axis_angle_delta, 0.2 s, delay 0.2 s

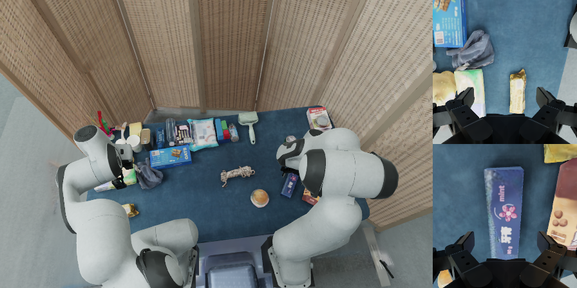R 321 -316 61, -20 11 -97, -47 -88 0, 85. L 269 436 295, 0 -1 -100, -98 -19 0, 85. Camera -147 45 1253, 50 1 -87, -3 -100 -3

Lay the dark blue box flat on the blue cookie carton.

right position: 0.2 0.1 -0.5; rotation: 0.02 -0.01 1.00 0.3
left position: -0.4 0.4 -0.6; rotation: 0.45 0.14 -0.88 0.8
